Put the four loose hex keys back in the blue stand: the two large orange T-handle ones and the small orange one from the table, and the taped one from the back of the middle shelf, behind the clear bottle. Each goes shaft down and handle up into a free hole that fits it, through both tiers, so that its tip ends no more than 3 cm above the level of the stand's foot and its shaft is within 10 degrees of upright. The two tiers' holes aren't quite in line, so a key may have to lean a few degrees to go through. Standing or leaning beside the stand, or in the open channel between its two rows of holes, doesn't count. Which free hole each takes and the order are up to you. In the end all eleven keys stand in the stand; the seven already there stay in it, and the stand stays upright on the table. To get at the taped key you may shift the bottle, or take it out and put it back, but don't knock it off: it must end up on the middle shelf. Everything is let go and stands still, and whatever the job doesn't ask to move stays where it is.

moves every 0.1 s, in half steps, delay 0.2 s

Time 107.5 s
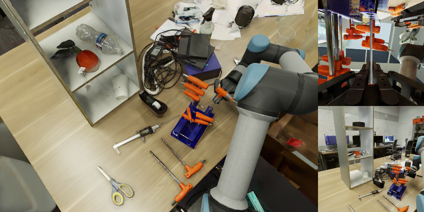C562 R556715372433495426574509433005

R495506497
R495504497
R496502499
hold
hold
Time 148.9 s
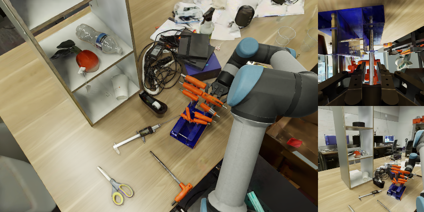C562 R551730374444532424579493439022

R529488535
R526488532
R528446525504498501506
R529402520508496500506
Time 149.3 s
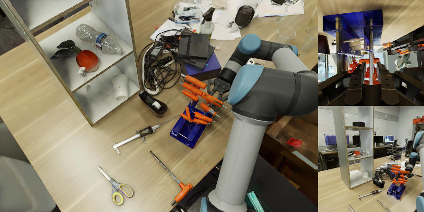C562 R554729378444532424579493439022

R532362515515494500506
R536332514521490500506
R528362510516492499500
R530356510519490501500
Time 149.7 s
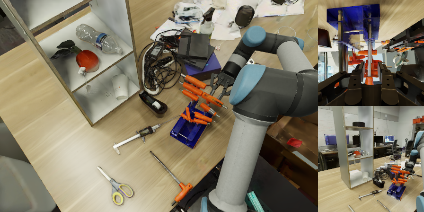C562 R557720380445534424580494440027

R533350511521490500500
R528380508516492499500
R521410506514494498500
R513444502508496500500
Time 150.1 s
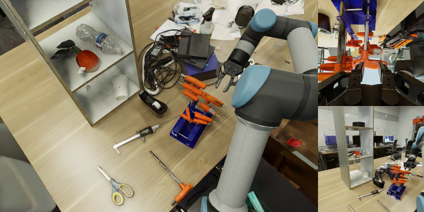C562 R561703382448540425582499443028

R508468500
R504482501
R504488499
R502492499
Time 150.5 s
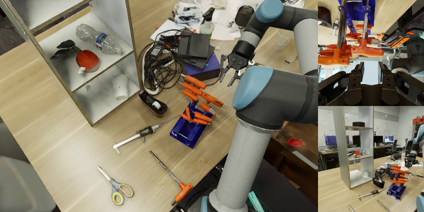C562 R563695383449543425583501444028

R502496499
hold
hold
hold
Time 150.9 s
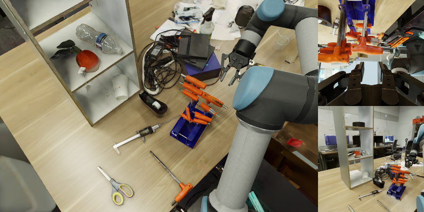C562 R563694383450543425583501445028

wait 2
R495502497502500499500
R484500490508496500500
R470496478518492499500
R451492463531486499500
R431490446542478500500
R415490427554472500500
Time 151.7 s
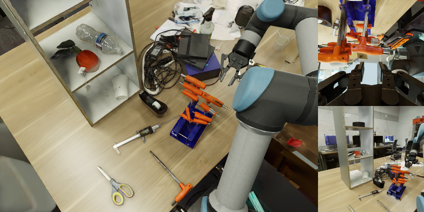C562 R562694382451546426584503446028

R402492411563466500500
R395496394571460501500
R391500380575456500500
R391506368580452501500
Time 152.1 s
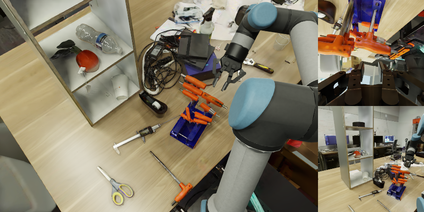C562 R553692374458561433589513456028

R395514360580450503500
R400520357580450503500
R410526356576452504500
R420532361572454503500
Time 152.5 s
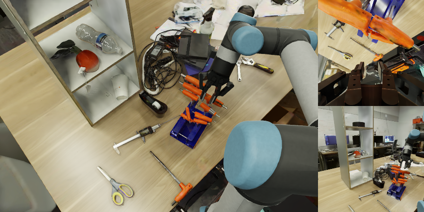C562 R540693359469581450595524480028

R432534372566458503500
R444534385557462502500
R457530406546468501500
R468524430534476500500
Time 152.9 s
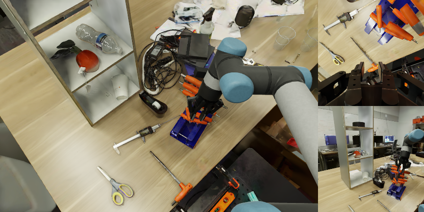C562 R531696343475593471596528507028

R480518454521484500500
R487512472513490500500
R493508483506496500500
R495504491
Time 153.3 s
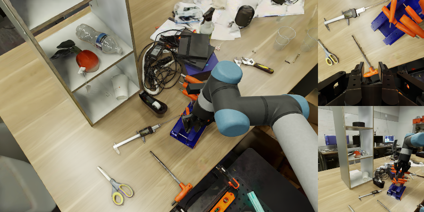C562 R527698334477596484594526521028

R496504493
R496504495
R497502497
hold
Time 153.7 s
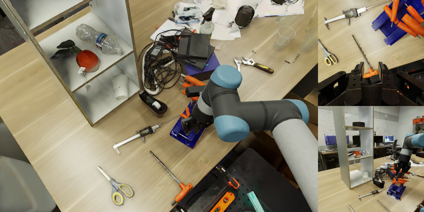C562 R526699333477596486594525523028

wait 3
R501504502
R497514503502498499500
R490528507506494500500
R483546512511492501500
R475564514515488502500
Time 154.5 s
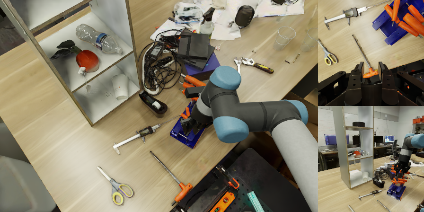C562 R526700333478596486594525523028

R469580514519486501500
R461594510521482502500
R456604505526480503500
R451610498528478504500
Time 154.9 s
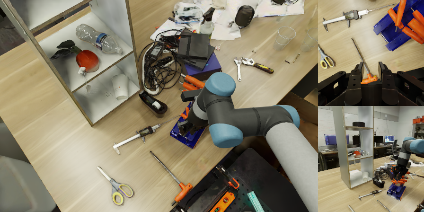C562 R523706334478597491593524529028

R448610488530476503500
R447608476533476505500
R447602464533474505500
R449594455535474504500
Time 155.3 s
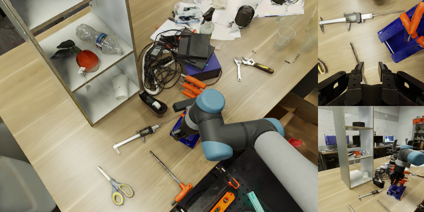C562 R517719334477597500590521539028

R452584444535474504500
R458574436533474505500
R463562432531476505500
R468550428529478506500
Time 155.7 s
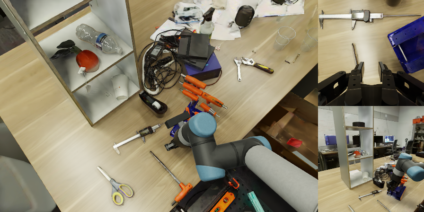C562 R511731330474596511584516551028

R473538431527480506500
R478526434525482505500
R482518441522484504500
R487512450518486503500
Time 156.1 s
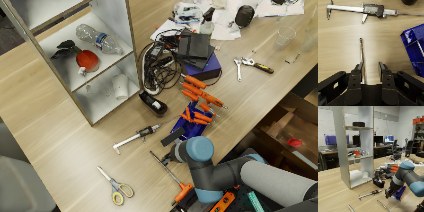C562 R507738321471593521579511561028

R491508463513490502500
R495504476507494502500
R498502486
R500502494
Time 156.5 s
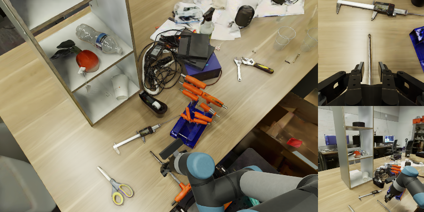C562 R505739315468591526575508566028

hold
hold
hold
hold
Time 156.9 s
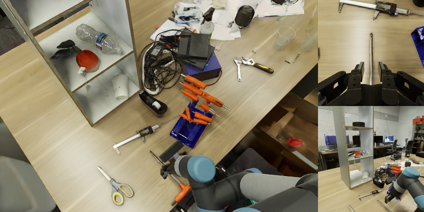C562 R505739314467591527574507567028

hold
R499508504
R495528510
R489556514
R486582515
R485594513
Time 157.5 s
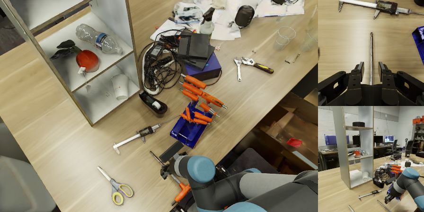C562 R504741314467591526574508567028

R488584508
R493562504
R496538501
R498520501
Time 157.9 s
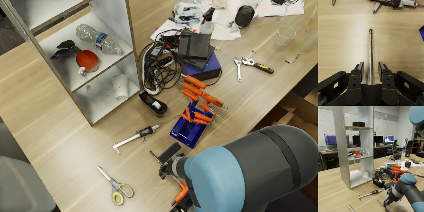C562 R503751315467591526574508567028

R498508501
R499504502
hold
hold
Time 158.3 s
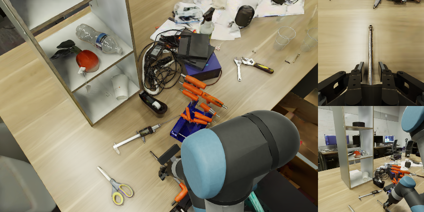C562 R503754315467591526574508567028

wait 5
R499498498
hold
R499496498500500500472
R500498500500500500472
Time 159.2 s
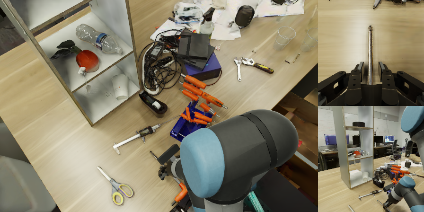C562 R502755316467591527574507567028

R500498500500500500472
hold
R500500500500500500482
R500500500500500500490
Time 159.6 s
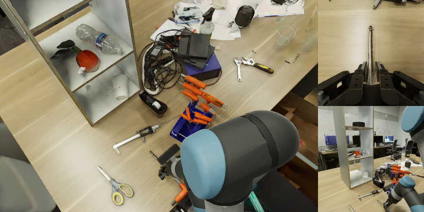C562 R502754315467591527574507567014

R500500500500500500490
R500500500500500500490
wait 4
R506454507493504496490
R512408511484508494490
R522366525472516490490
R533340534462522486490
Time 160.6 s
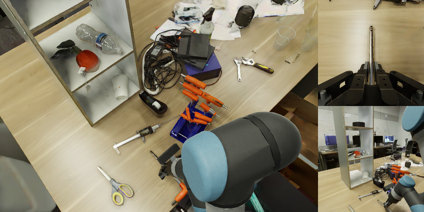C562 R502753316468591526574508566010

R545326545455526482490
R540360536462522486490
R547352544458522486490
R555346550456524484490
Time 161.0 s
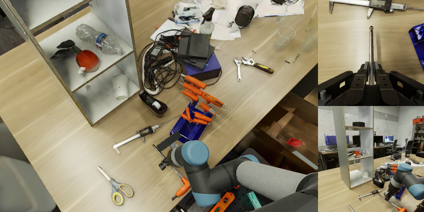C562 R505738319473595516579512560010

R562338561453526483490
R550372550462522486490
R554370555462522484490
R558370560460522485490
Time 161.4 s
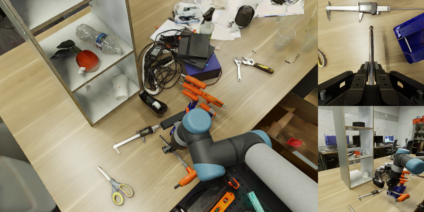C562 R511721325481598500585517550010

R565360570455524482490
R572350579451526482490
R556384562462522486490
R560382566460522485490
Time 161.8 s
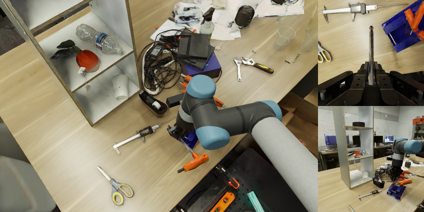C562 R517705332486598485590518539010

R563380569460524485490
R569368577455526482490
R576358586451528482490
R560390568461522487490
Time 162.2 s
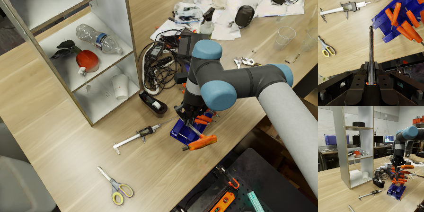C562 R525690340491595469595518527010

R563388571461522487490
R566386574458522486490
R553410559467518489490
R540436544476512490490
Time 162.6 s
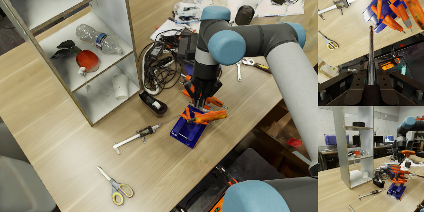C562 R532675349493588454598515514010

R525464526486508494490
R513484515493504498490
R507494508
R506498507
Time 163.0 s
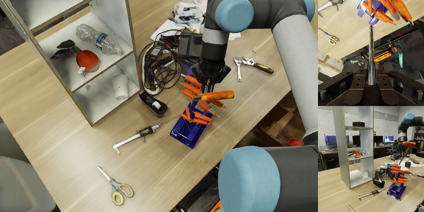C562 R537666355494583444599512507010

R504500505
hold
hold
hold
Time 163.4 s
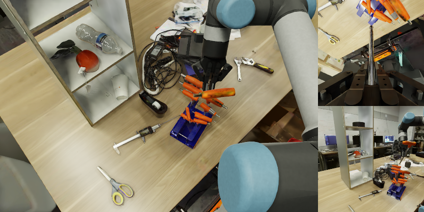C562 R538665356493582444599512506010

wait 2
R508508506497500497490
R533524528486504494490
R572550558471508488490
R614578587455510482490
R653606606441512478490
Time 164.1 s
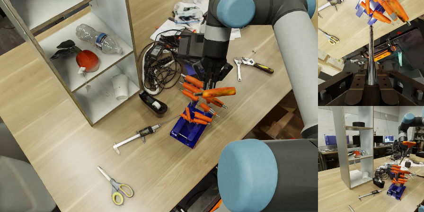C562 R539666357494581442599511505010

R680626613435512478490
R647602585447510483490
R648606574447508485490
R635600560453506489490
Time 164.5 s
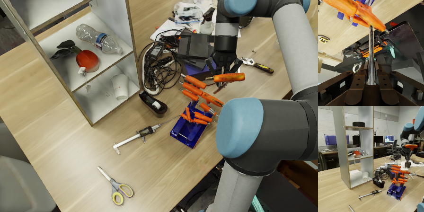C562 R555677369496567426600504499010

R612586546462504491490
R580562530473502494490
R551538518482502497490
R528520508491500498490
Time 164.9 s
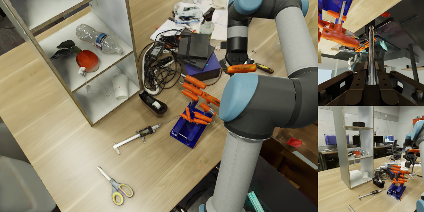C562 R571689377497552415600498495010

R514508504
R507504502
R504500501
hold
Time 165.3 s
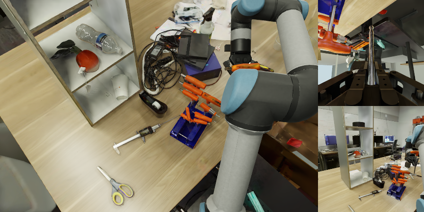C562 R576693378497547412600497495010

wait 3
R451540502498508499490
R357614505493522496490
R311652503491528497490
R331634501491526497490
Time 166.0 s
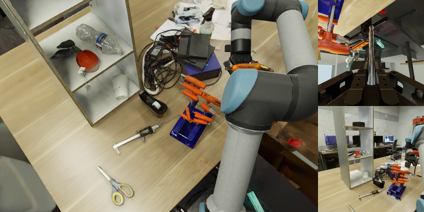C562 R575694378497547412600497494010

R376596498493518498490
R425556495496510499490
R461530495498506499490
R478516496
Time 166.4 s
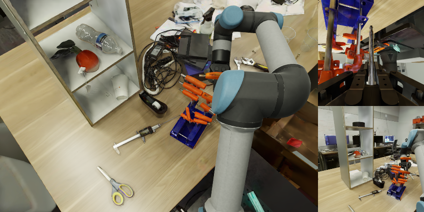C562 R556709379488544411599495484010

R486508496
R491504497
R495502497
hold
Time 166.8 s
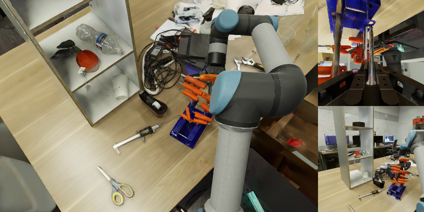C562 R553712379487543411598494483010

hold
R502498501
R504496501
R504496501
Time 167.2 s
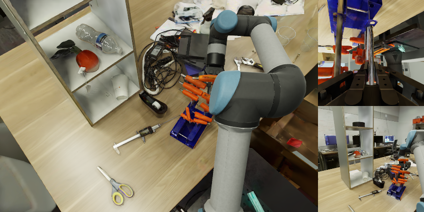C562 R552712378487543411598494483010

R502496501
R502498501
R502498501
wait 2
R509500502499500511490
R516502504498498520490
R515504502498498520490
R518506503497498524490
R518508503495500525490
R518510503495500525490
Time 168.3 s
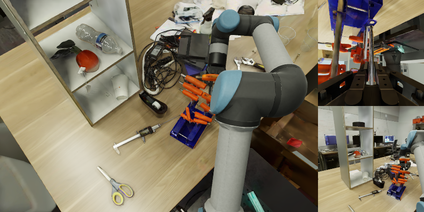C562 R554712379485542410599500483010

R517510501495500525490
R515510502495500525490
R515510502496500522490
R513508502496500520490
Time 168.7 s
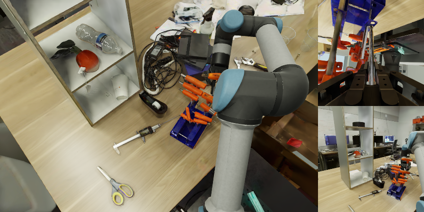C562 R556712379482539410598509484010

R513508502497500518490
R511508501497500518490
R511508501496500516490
R509508502496500516490
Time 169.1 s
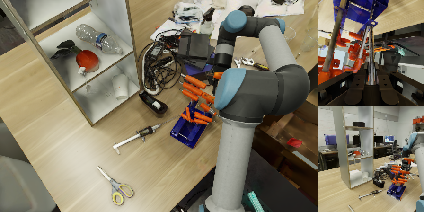C562 R558713379479536409597517484010

R509508502498500513490
R506508500497500511490
R506506500497500509490
R506506500497500509490
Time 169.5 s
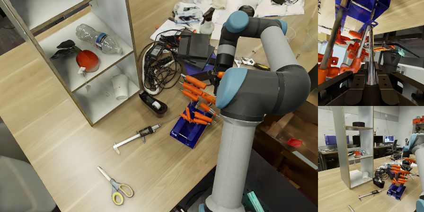C562 R559713379477534409596523484010

R506506500497500509490
R506506500498502509490
R506506500499502511490
R504508501499502511490
